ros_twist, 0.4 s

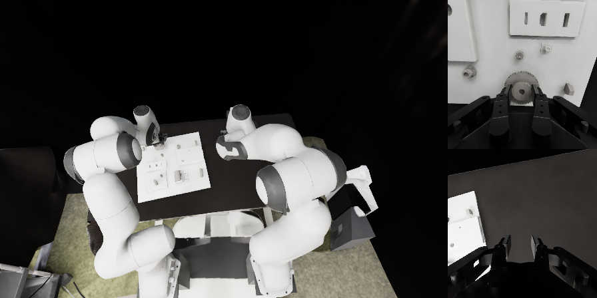R 538 -118 215, 34 4 -94, -10 -99 -7, 34. L 631 299 69, 14 2 -99, -20 98 -1, 31. Camera -175 -33 1194, 55 -3 -83, -6 -100 -1

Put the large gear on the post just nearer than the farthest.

right_twist: {linear: {x: 0.099, y: 0.058, z: -0.043}, angular: {x: -0.10, y: -0.14, z: 0.62}}
right_gripper: {position: 0.034}
left_twist: {linear: {x: -0.001, y: -0.001, z: -0.020}, angular: {x: 0.00, y: 0.00, z: 0.00}}
left_gripper: {position: 0.000}
